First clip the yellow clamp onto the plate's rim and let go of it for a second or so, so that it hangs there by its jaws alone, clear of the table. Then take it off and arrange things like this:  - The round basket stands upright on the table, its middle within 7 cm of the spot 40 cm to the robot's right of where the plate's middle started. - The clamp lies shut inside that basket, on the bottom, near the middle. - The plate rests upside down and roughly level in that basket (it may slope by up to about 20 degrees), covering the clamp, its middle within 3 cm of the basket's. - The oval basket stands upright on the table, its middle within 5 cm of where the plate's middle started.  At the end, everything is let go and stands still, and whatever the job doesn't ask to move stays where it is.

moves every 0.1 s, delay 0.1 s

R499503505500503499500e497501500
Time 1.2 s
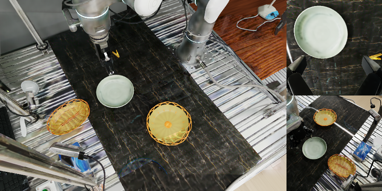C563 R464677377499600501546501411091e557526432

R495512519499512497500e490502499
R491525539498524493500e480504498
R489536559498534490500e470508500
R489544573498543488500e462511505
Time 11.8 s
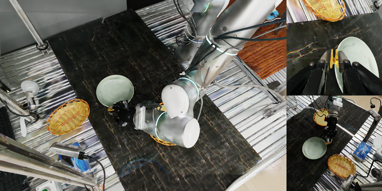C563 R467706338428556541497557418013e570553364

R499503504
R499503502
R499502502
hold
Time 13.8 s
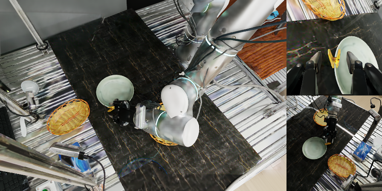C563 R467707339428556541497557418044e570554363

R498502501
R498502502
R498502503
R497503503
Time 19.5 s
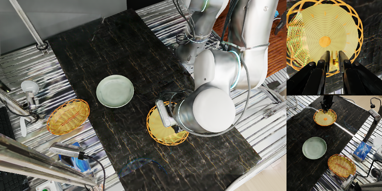C563 R537696322494596528538528412014e564533394

R499513503495499490490
R498515504494499489490
R498513504495500492490
R499514505496499492490
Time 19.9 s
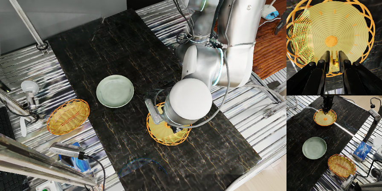C563 R536701322506598520543515411014e560533395

R502515503495498489490
R500513503496500491490
R497513502496501494490
R501514499496499494490
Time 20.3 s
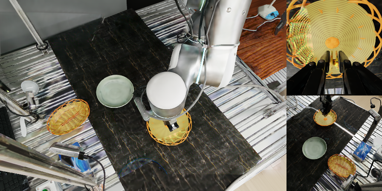C563 R537705322517598513547503412014e556535395

R502511503498499496490
R500512503
R502513500
R503514502
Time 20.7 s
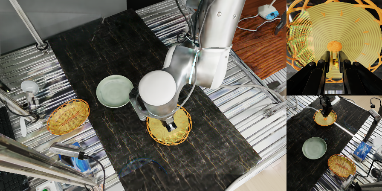C563 R536709322520597510547500412014e554536393

R502515503
R502516502
R502512502
R502509503
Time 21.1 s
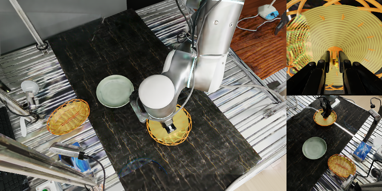C563 R537715323520597511548500412014e553538390

R501508501
R501506501501500499525
R502503501501500499525
R501501499500500500525
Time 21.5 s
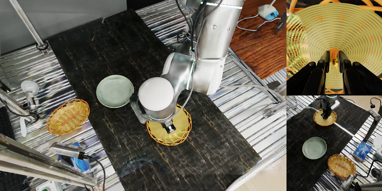C563 R537716323521597512548500412023e553539388

R500500499500500500516
hold
hold
hold
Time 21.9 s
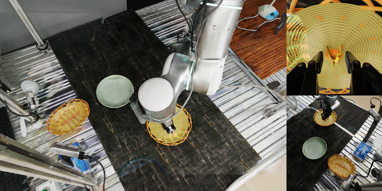C563 R537716323521597512548500412039e553539388

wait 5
R500494500
R500488500
R499489498
R499487497
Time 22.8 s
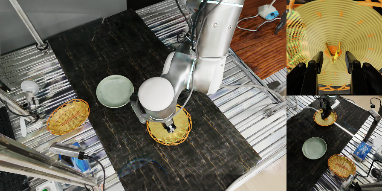C563 R537714323521597512548500412039e553538390

R499486499
R498488498
R498487497500499501500
R499485499501498502500
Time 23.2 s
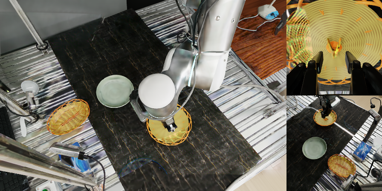C563 R537710324521597513548501412039e554536392

R499485497503494504500
R499486497504491506500
R500489496504492505500
R501490497504493504500
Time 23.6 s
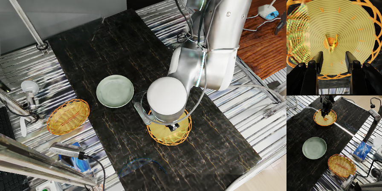C563 R537705324513597520556509418039e557535393

R499494497502496502500
R500498496
hold
hold
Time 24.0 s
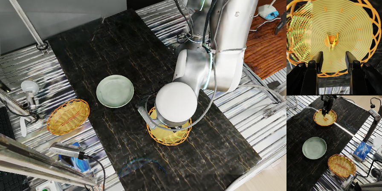C563 R537703323511597522559512420039e558535392

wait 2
R502500500501499501500e503500499
R509501499503496503500e509501493
R520502497505491505500e518503486
R530502495507487507500e528505481
R536500493509484510500e537507478
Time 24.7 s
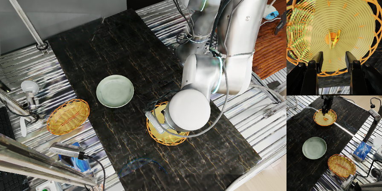C563 R543704323502596529565521427039e565536388

R538497491509482512500e545508478
R539494488508481514500e551509481
R537491488507482515500e553509486
R535489487505483515500e551509491
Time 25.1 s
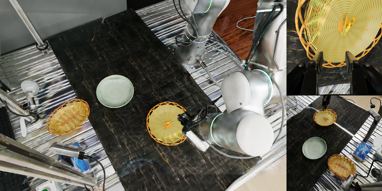C563 R557702321477589539574542448039e581539382

R530488487503485513500e545508496
R524490490502489510500e536506500
R514493493501494507500e523504501
R505496496500497503500e510502500
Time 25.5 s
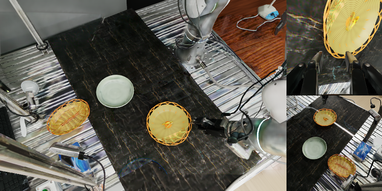C563 R567698317458583537574554461039e595542380

R500498498
hold
hold
hold
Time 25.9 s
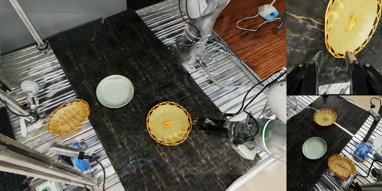C563 R566697317458583536574555461039e597542380

hold
R500503500500497503500
R499506500500494506500
R501512502500489510500
R500516505501487513500
R501517508502486513500
